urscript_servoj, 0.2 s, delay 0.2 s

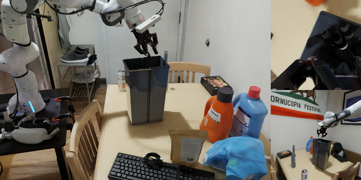R joints -32 10 17 -104 -10 141 -124, 690 -207 396, 43 -19 -88, -85 -43 -32, 43. Camera 356 -1301 850, 19 84 -50, 98 -22 -1
servoj([-0.5655, 0.1778, 0.3052, -1.8190, -0.1801, 2.4669, -2.1677])
rq_move(129)

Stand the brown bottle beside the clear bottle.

servoj([-0.5611, 0.2380, 0.2985, -1.8626, -0.2241, 2.5617, -2.1388])
rq_move(128)
